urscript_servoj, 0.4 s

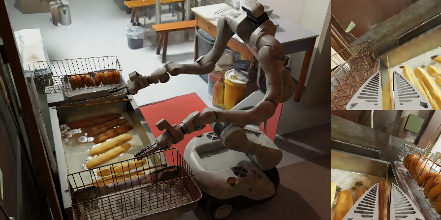R joints -39 -10 -13 -99 3 -42 -19, 757 -262 74, 92 -20 -33, -11 -96 28, 30. L joints 33 42 28 -96 -27 30 24, 764 339 76, 94 14 -30, -2 -88 -47, 30. Base. Camera 1060 1521 1173, -28 -77 -56, -94 34 0
servoj([-0.6768, -0.1688, -0.2187, -1.7241, 0.0513, -0.7246, -0.3292]) # right
rq_move(192) # right
servoj([0.5782, 0.7415, 0.4945, -1.6764, -0.4695, 0.5265, 0.4106]) # left
rq_move(191) # left
set_base([0.000, 0.000, 0.0000])

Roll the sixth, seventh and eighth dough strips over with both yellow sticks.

servoj([-0.8404, -0.1775, -0.2145, -2.0013, 0.0501, -0.8444, -0.3600]) # right
rq_move(186) # right
servoj([0.7802, 0.8111, 0.3679, -1.9552, -0.5116, 0.6289, 0.4887]) # left
rq_move(187) # left
set_base([0.000, 0.000, -0.0007])
